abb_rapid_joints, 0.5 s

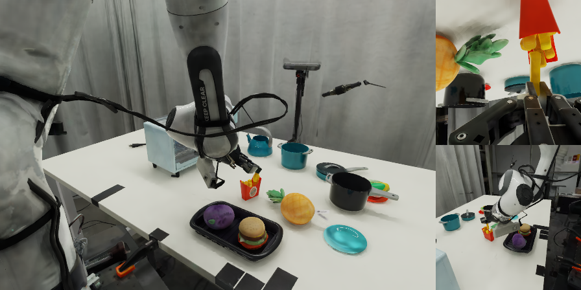R joints -12 27 29 -131 -131 139 154, 600 131 112, 77 -19 -61, 31 94 10, 11. Camera 40 -375 494, 58 73 -37, 78 -63 -2
MoveAbsJ [-11.6,27.3,28.8,-131.0,-130.9,138.8,153.7], vmax, fine, tool0;
g_MoveTo 10.5;

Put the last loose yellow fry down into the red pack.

MoveAbsJ [-13.7,30.5,31.1,-130.5,-132.0,136.3,152.6], vmax, fine, tool0;
g_MoveTo 0.3;
